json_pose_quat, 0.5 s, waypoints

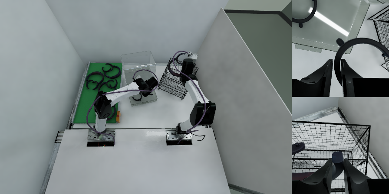R 453 -368 284, 82 -47 -33, -46 -88 12, 16. L 298 -48 175, 55 -1 -83, 54 -76 36, 12. Camera -164 1 964, 47 -4 -88, -2 -100 4
{"right": {"position": [0.453, -0.368, 0.284], "rotation": [0.184, 0.799, -0.161, 0.549], "gripper": 0.016}, "left": {"position": [0.298, -0.048, 0.175], "rotation": [0.104, 0.899, 0.330, 0.269], "gripper": 0.012}}

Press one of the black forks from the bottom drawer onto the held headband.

{"right": {"position": [0.421, -0.295, 0.303], "rotation": [-0.060, 0.796, 0.007, 0.603], "gripper": 0.000}, "left": {"position": [0.245, 0.007, 0.326], "rotation": [0.408, 0.849, 0.309, 0.134], "gripper": 0.000}}
